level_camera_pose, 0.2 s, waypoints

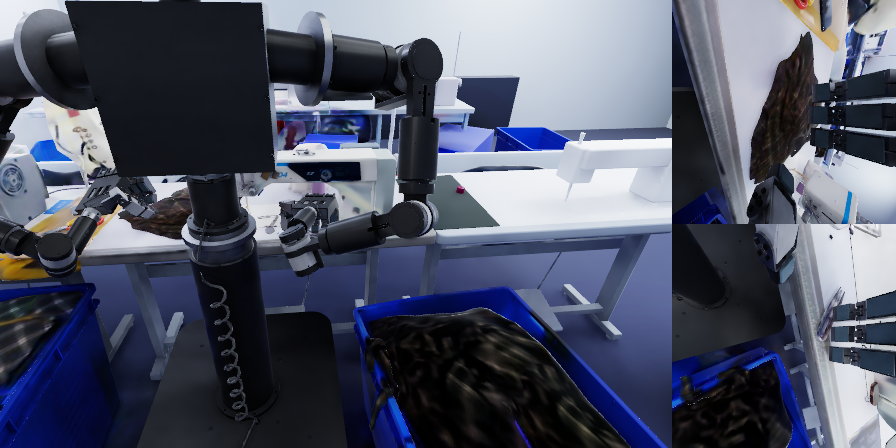R -92 600 967, -6 99 -14, -75 -14 -65, 85, tips -110 -52 139, -139 -147 130, -113 -166 129, -88 -186 128. L -559 501 989, 40 85 35, -52 -11 85, 48, tips -110 61 134, -113 118 134, -87 136 133, -65 157 126. Camera 621, 0 49 87, 100 0 0
R477650492494599486425486435085t500500500i500500500m500500500r500500500 L360625497540585535448489585048t500500500i500500500m500500500r500500500

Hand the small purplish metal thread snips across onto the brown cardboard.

R479650492494599486422486438085m500500501 L360625497540585535448489585047
